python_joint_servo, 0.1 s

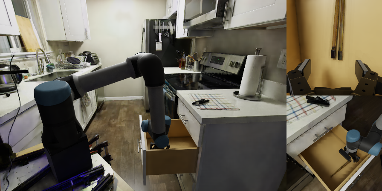R joints -207 -14 98 -166 -88 -72, 523 -105 -373, -11 11 -99, 70 -70 -15, 64. Camera -123 -589 373, 68 65 -34, 69 -72 -1
arm.servo_j([-3.615, -0.252, 1.719, -2.893, -1.529, -1.262])
arm.gripper.move(0.064)

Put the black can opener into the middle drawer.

arm.servo_j([-3.614, -0.266, 1.727, -2.892, -1.530, -1.261])
